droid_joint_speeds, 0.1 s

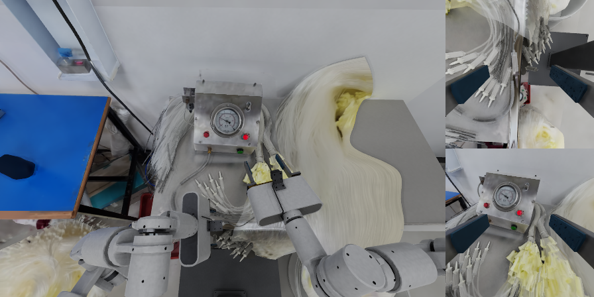R joints -7 84 16 -104 20 89 71, 569 -82 196, 90 22 -38, 25 -97 1, 94. L joints -148 -99 149 -99 -57 111 -2, 385 73 80, 2 -26 -97, -100 -7 0, 94. Torso joints 85. Base. Camera 363 38 715, 44 1 -90, 1 -100 0

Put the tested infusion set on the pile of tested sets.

[0.00, 0.00, 0.00, 0.00, 0.00, 0.00, 0.00, 0.00, 0.00, 0.00, 0.00, 0.00, 0.00, 0.00, 0.00, 0.00, 0.000, 0.053, -0.008, 0.00]
